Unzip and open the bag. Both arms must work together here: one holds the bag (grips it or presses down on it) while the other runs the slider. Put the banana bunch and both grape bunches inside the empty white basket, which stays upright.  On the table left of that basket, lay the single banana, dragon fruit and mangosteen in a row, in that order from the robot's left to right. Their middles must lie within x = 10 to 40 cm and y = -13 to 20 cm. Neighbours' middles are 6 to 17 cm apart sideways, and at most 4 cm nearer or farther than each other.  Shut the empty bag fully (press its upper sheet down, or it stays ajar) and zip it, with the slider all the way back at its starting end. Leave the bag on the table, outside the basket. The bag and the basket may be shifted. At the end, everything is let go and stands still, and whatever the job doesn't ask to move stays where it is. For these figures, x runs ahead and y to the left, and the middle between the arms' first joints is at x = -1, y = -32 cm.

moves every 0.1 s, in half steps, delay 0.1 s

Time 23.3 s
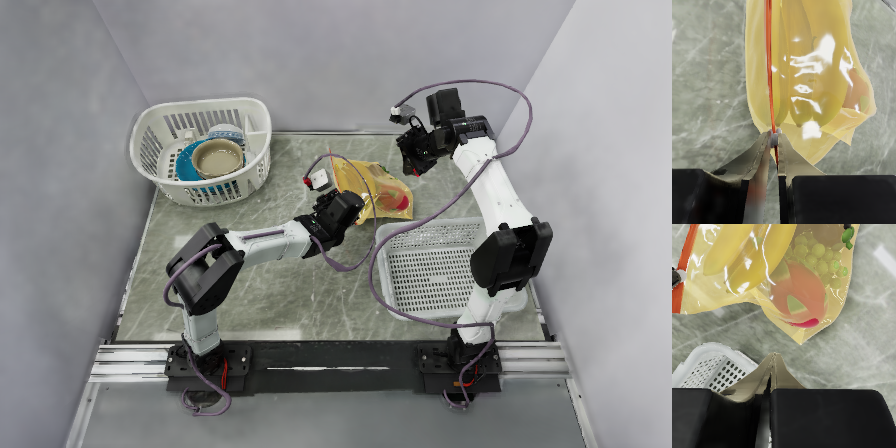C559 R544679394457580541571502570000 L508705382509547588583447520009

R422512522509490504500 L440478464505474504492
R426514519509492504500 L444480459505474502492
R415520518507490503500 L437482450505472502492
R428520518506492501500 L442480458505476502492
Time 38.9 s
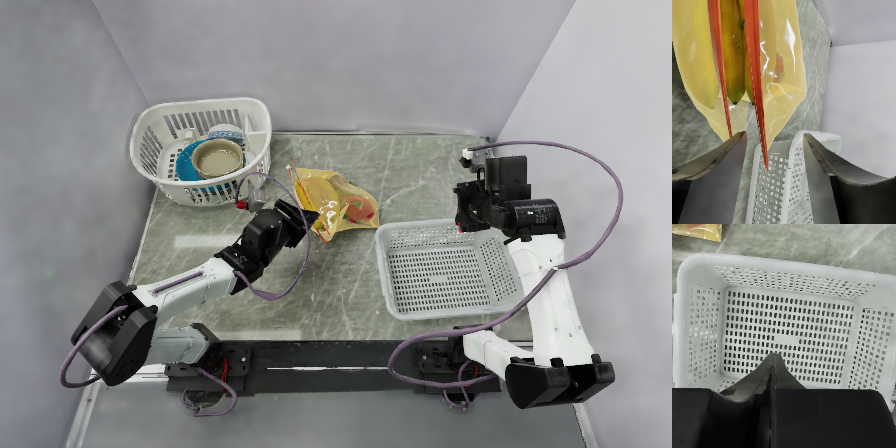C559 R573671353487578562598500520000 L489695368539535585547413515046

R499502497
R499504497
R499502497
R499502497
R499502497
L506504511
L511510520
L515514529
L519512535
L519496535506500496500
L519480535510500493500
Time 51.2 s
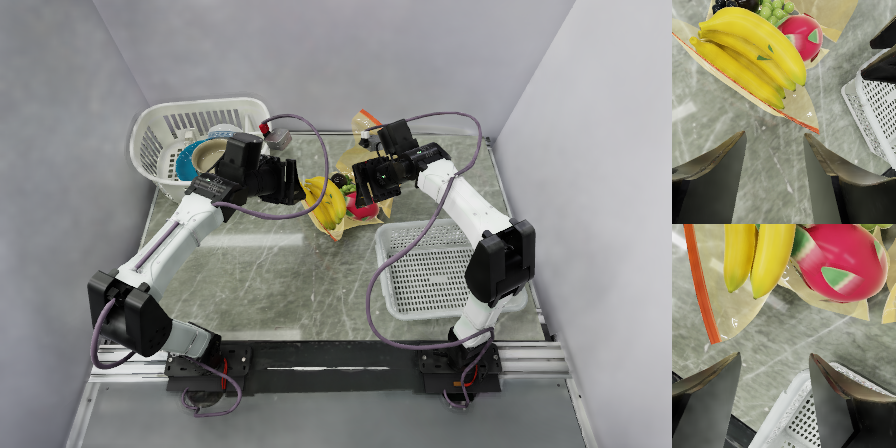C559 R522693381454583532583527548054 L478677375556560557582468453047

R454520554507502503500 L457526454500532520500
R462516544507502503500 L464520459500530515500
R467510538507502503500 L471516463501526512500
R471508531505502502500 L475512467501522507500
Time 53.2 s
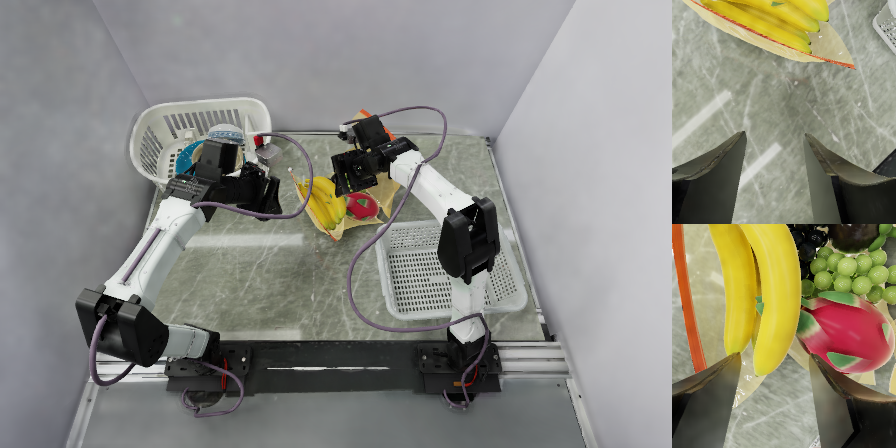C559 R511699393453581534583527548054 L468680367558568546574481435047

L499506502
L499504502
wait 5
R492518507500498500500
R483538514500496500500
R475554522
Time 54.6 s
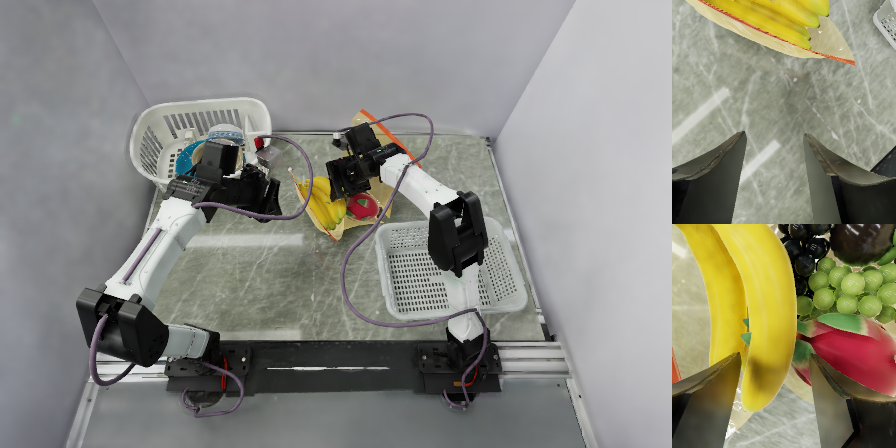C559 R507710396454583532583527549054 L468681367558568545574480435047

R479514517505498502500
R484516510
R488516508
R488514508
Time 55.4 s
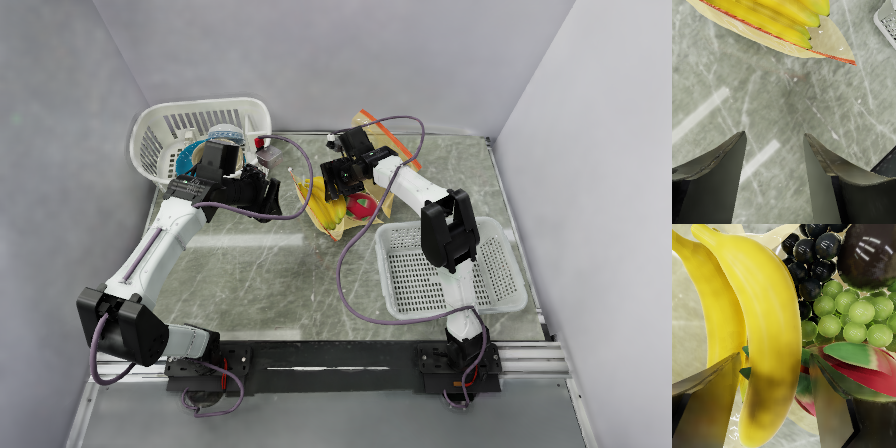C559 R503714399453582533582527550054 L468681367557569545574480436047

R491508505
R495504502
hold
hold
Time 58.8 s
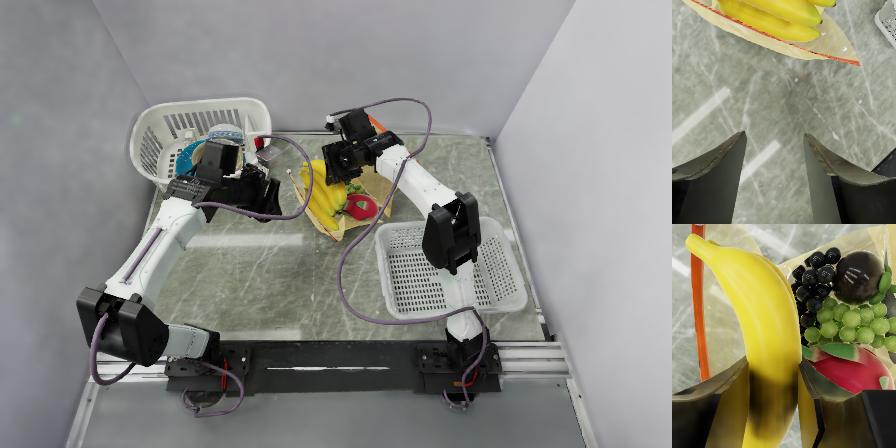C559 R502697401451578539582526551031 L467681367557568545574481436047

R533386456501502512490
R550406439498506514490
R563422423494510517490
R548436447497508516490
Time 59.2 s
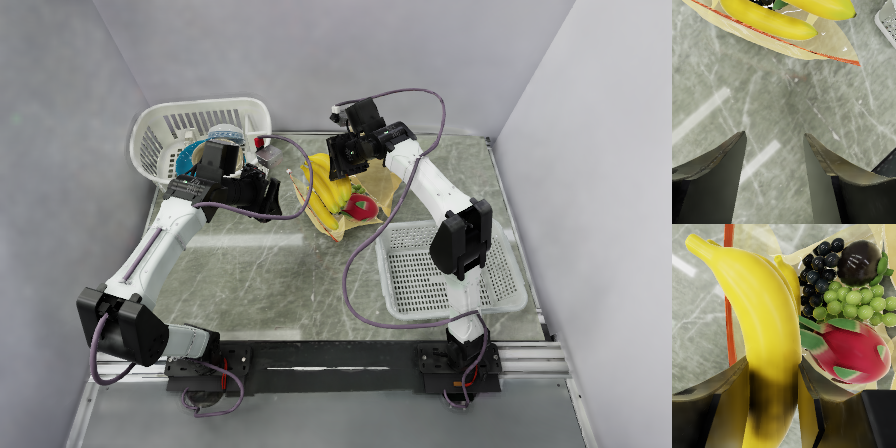C559 R506686394450577539582528550031 L467681367557568545574481436047

R546448457499510517490
R545460459498510519490
R554472443495510520490
R539460463500508520490
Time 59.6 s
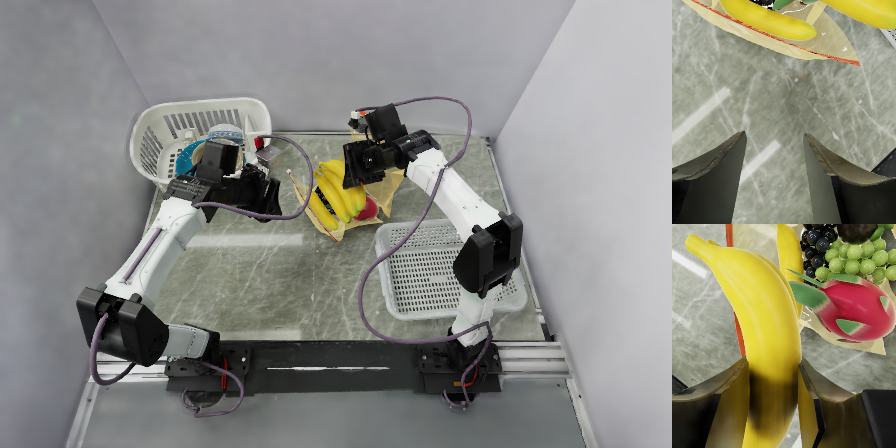C559 R515683384449577538583533544031 L467681367557568545574481436047

R538446469505508522490
R540448470505508522490
R556464453499510522490
R543466467501508518490
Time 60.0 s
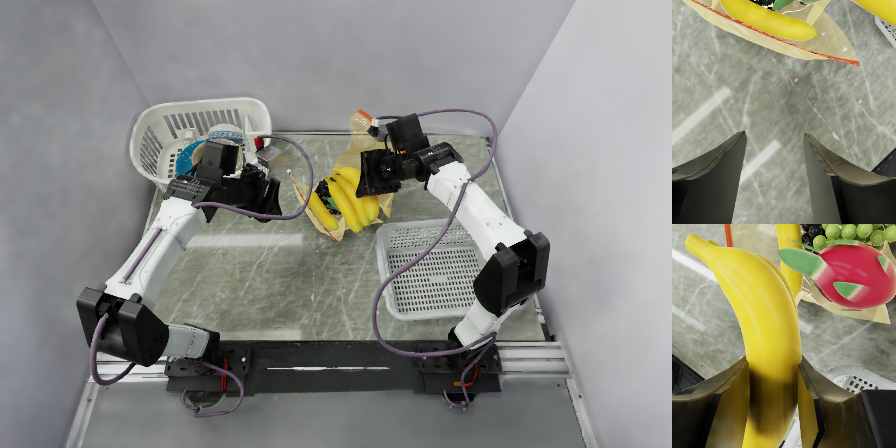C559 R524681376447575539584539538031 L467681367557568545574481436047

R544464470503506519490
R547470469500504520490
R563480458495506520490
R549478469499504517490
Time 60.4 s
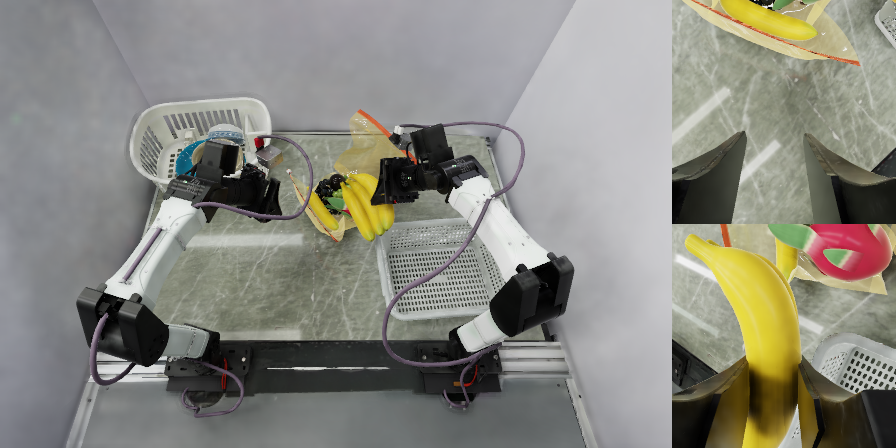C559 R532679371445573541583544533031 L467681367557568545574481436047

R548478467500502515490 L509502513501504503500
R552484462497500516490 L519504526502508505500
R568494456493500516490 L527504537501510507500
R557492466495500511490 L524492535506510507500
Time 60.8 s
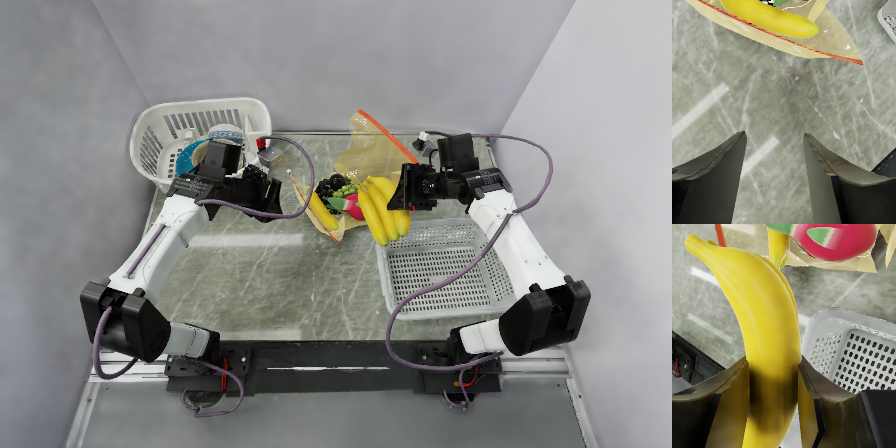C559 R541678366443570543582550527031 L468684368556571543574479436047

R552490462497496512490 L534478546512514508500
R551494460496494514490 L543476555515516511500
R568498452493496515490 L552480570515520516500
R554496463494496513490 L540488551511516514500
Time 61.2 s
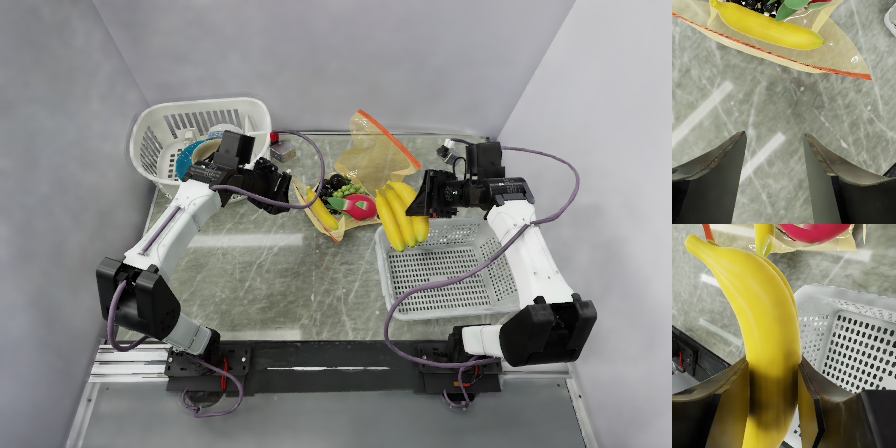C559 R554679362443569545582554520031 L474685377556573540571484431047

R548494458496494514490 L537492550510518516500
R547496453495492515490 L537492550510518518500
R563500447493496516490 L550488564511522518500
R548496458496496514490 L541492545509518515500
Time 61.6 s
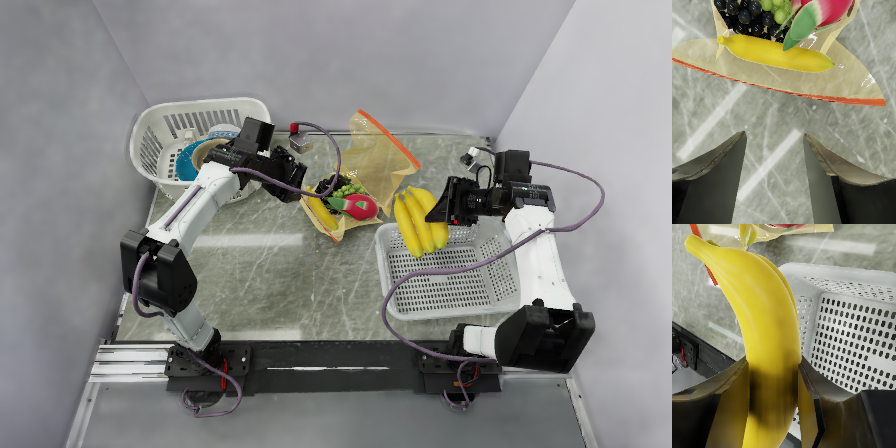C559 R565680358443569545581557515031 L481686387554575539566491425047

R538508456495492515490 L538510537504516515500
R533520456496488518490 L537516534504514515500
R547530453493492521490 L548518548505514513500
R541548462494486519490 L554536546505512509500
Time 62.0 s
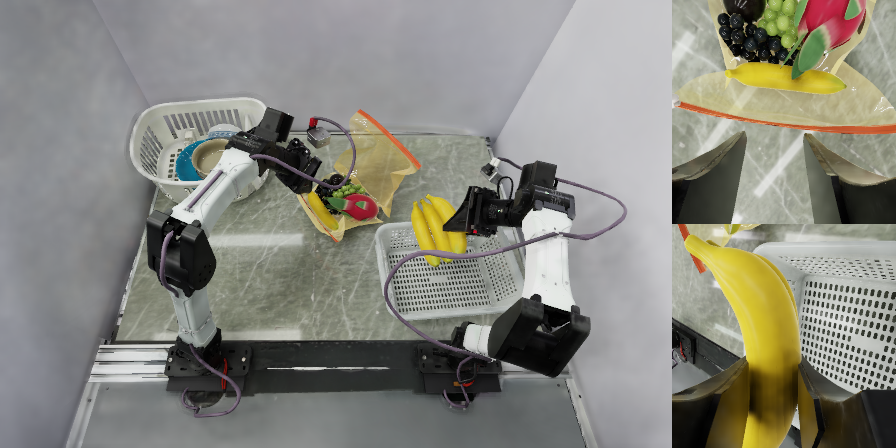C559 R575684353442568545580559512031 L487690394552577536562495421047

R522562466497474516490 L552548537503508508500
R507570470500468515490 L549550533505506504500
R497570477502468514490 L555544543508504501500
R496570485505470513490 L561540550512502499500
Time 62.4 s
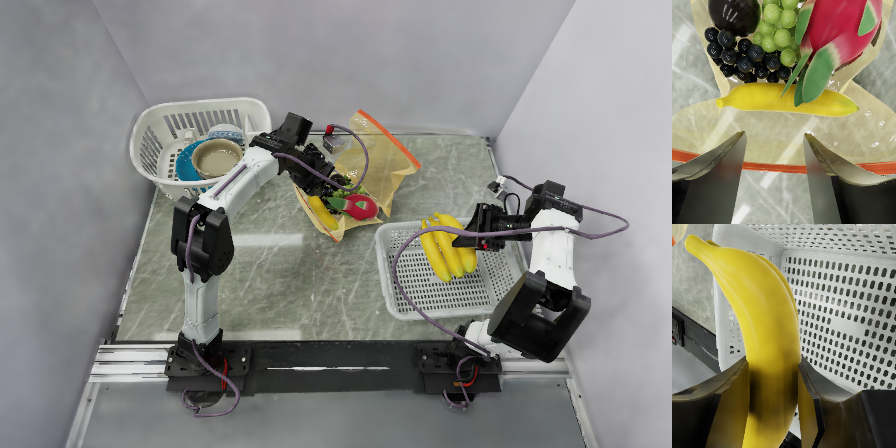C559 R579694349438569537577562516031 L492701397549581531560495420047

R493570490508472512490 L562538552512502497500
R495570496508474510490 L563538550513500495500
R497566501510476511490 L559530549511500494500
R498554504510480511490 L555518544511498494500
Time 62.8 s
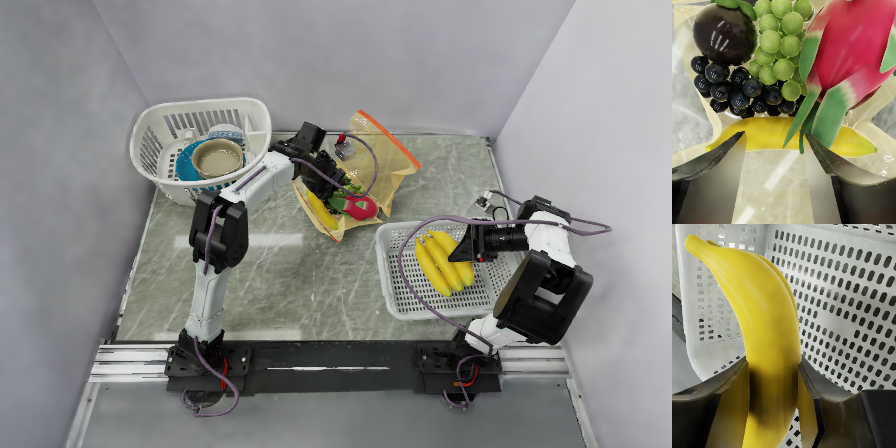C559 R580707346432568527574563524031 L499713403549582531558496419047

R498544504508486510490 L542496534511498494500
R496534505508492510490 L529480524510498493500
R496528505507496510490 L521468516509500495500
R496516505505498509490 L518466515509500495500
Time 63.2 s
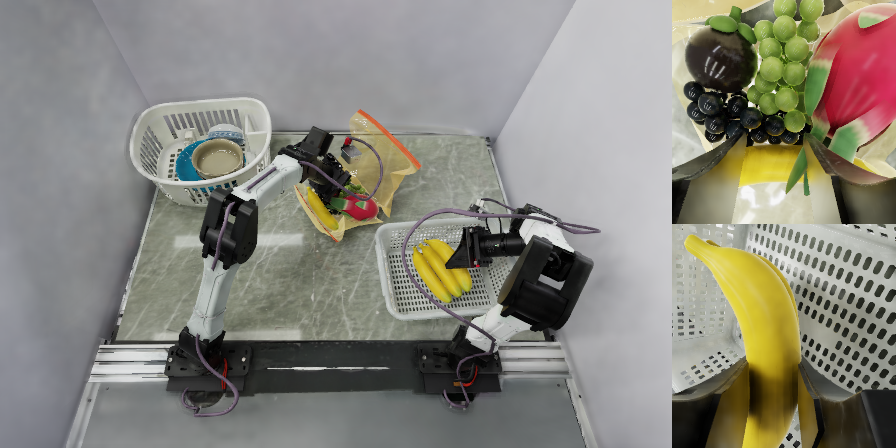C559 R580716346430568524572563531031 L503718406549581532558497419047

R496514505504500511490 L517470512509500495500
R494510504504500511490 L514476508506500496500
R493512501501500512490 L515480507505500498500
R493512501499500513490 L513480506
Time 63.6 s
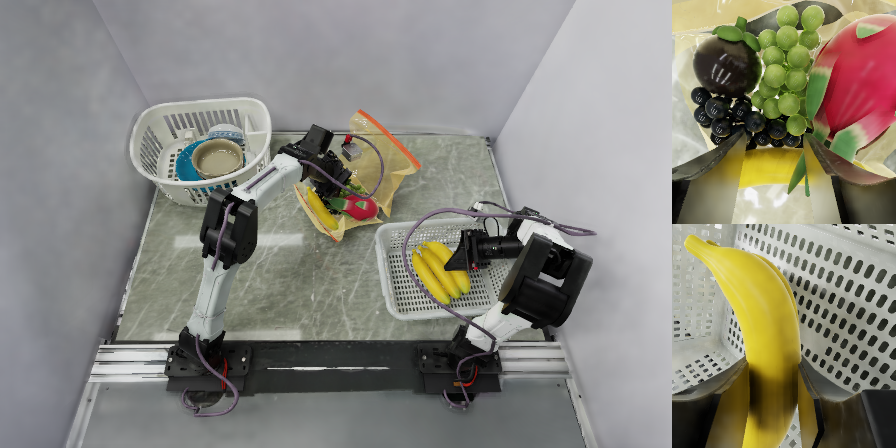C559 R580719346431568525572561533031 L504716407550580534559498419047

R493512501499500513490 L508490501
R491512500499502513490 L499504497
R492510499500500511490 L495510496
R493506497500500511490 L495510498
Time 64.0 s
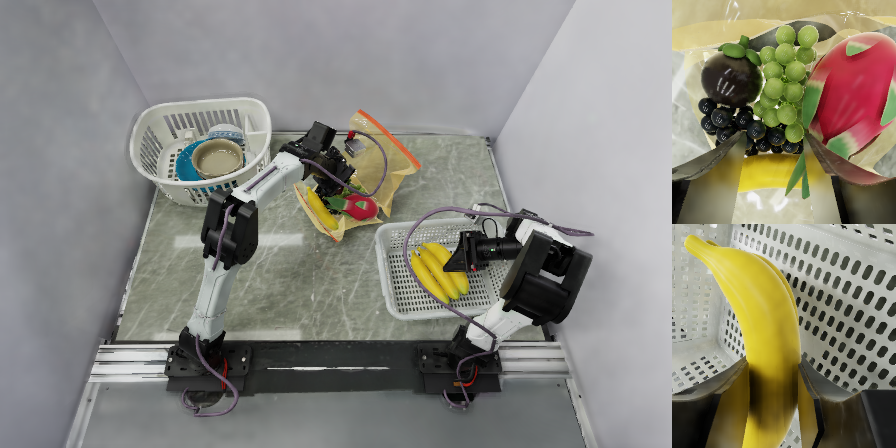C559 R580721346430567524571562533031 L506713408551578536558499419047

R495506498498500510490 L495508498
R495504498498500510490 L495508496
R495504498498500510490 L495508496
R496504498499500508490 L495506496
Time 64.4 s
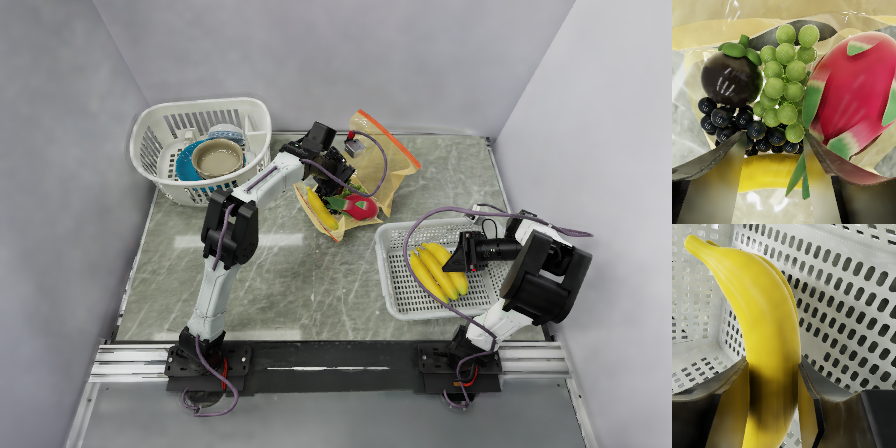C559 R580721346429566525570563533031 L506713408551578536558499419047

R496504498499500508490 L495506498
R497502497 L495506496
L495506496
L496504498
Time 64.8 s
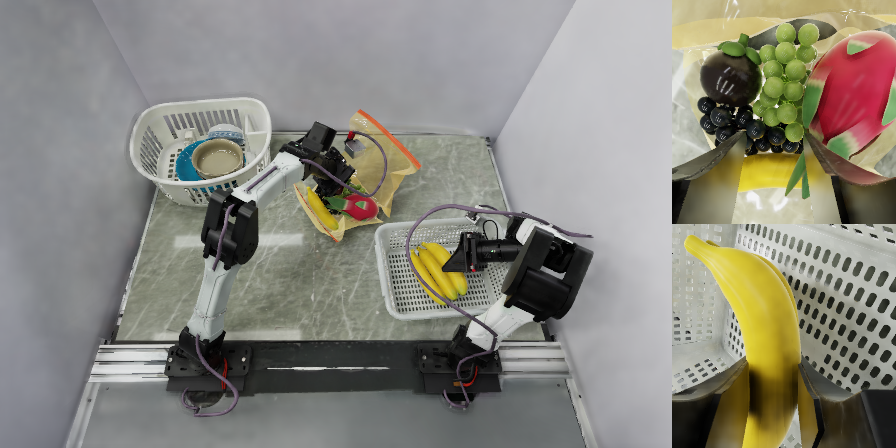C559 R579722347427563525568566532031 L506714408551578536558499419047

L496504498
L496504498
L498504499
L499504497
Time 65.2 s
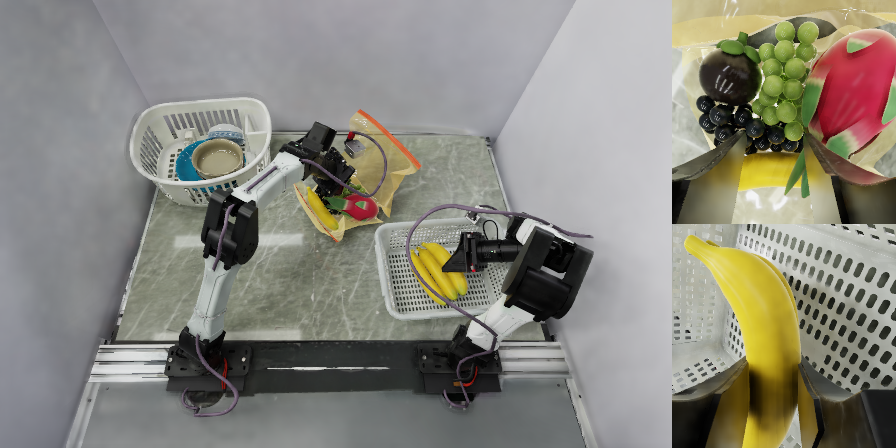C559 R579722347427563525568566532031 L506714408551579535558499419047

hold
hold
hold
hold
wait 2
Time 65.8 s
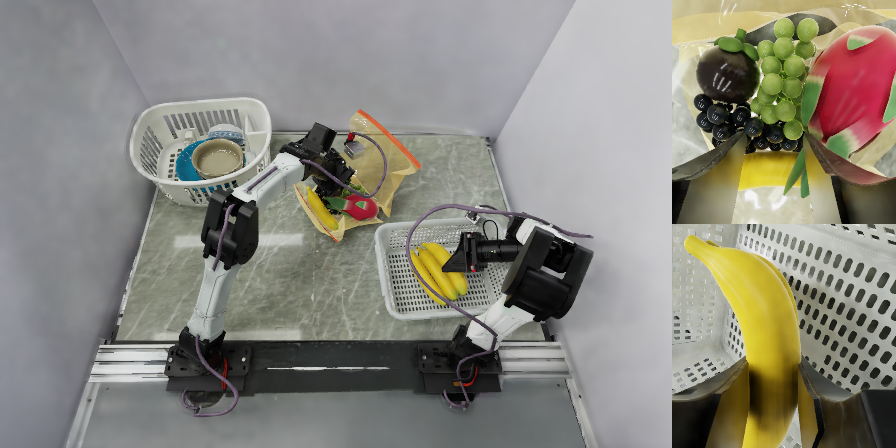C559 R579722347427563525568566532031 L505715407550579535558499419047

hold
L501496503
R503502499501500498524 L508504506
R503502499501500498524 L516514507
R501502498501500498523 L521522512
R497496501 L527526514
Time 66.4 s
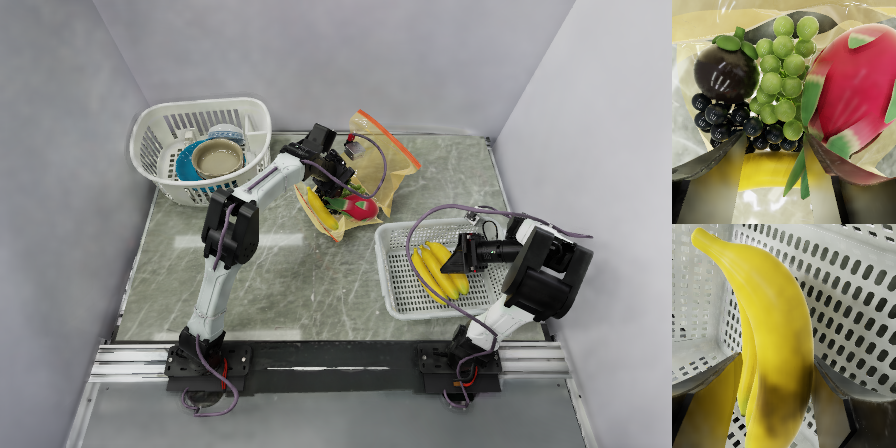C559 R580723346428565524569564533054 L505717407550580533558498419047

R515476496 L531520518
R534458489 L538510522507502494500
R550438486 L537510521507502494500
R562422489 L537516519504502495500
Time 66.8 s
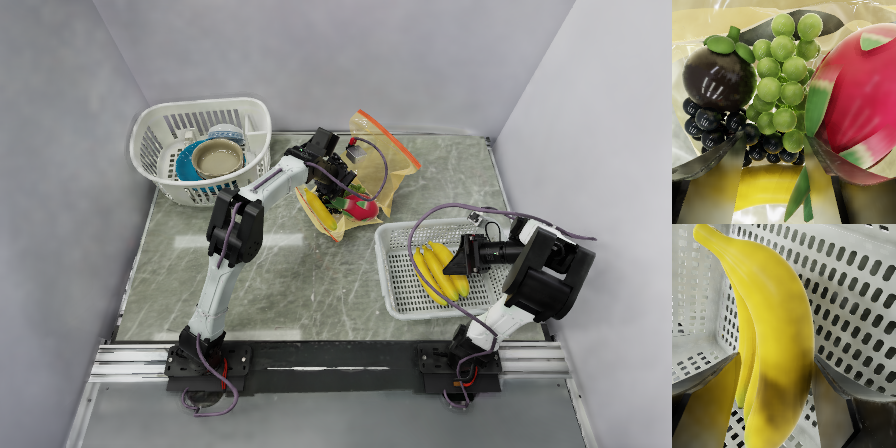C559 R583722345428565526570564533054 L507720408549580534559498419047

R540436490496498505500 L535516514504502495500
R525438489497502497500 L537522515
R517438492501506487500 L534530511
R525422507508514473500 L538534513
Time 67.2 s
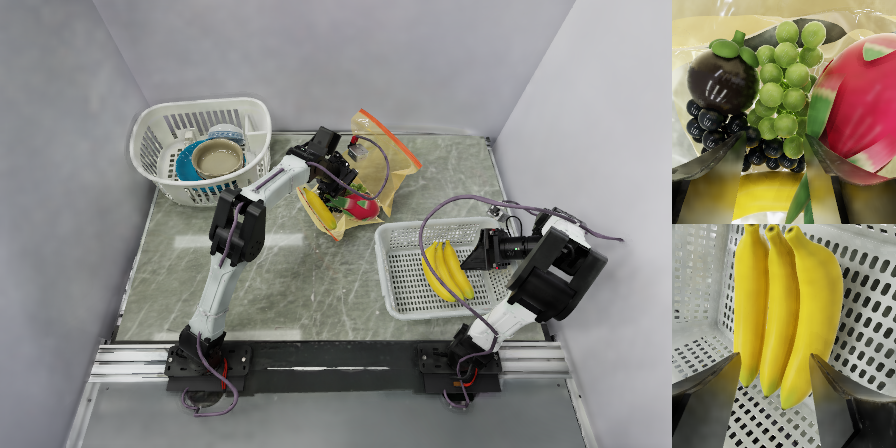C559 R591714345430566527571562533054 L508720410550580535559499419047

R535404525516522461500 L540540514
R540396533518528455500 L541546512
R540400538517532457500 L540552509
R542406543515532456500 L537558506
